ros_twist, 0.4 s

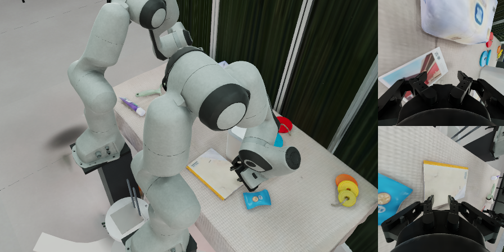R 344 -202 53, -9 53 -84, -13 83 54, 40. L 530 310 30, 8 -57 -82, 10 -81 57, 85. Camera -205 -661 1092, 38 55 -74, 83 -56 1

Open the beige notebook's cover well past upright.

right_twist: {linear: {x: -0.001, y: -0.002, z: -0.002}, angular: {x: 0.00, y: 0.00, z: 0.00}}
right_gripper: {position: 0.040}
left_twist: {linear: {x: 0.013, y: 0.044, z: 0.001}, angular: {x: 0.00, y: 0.00, z: 0.00}}
left_gripper: {position: 0.085}
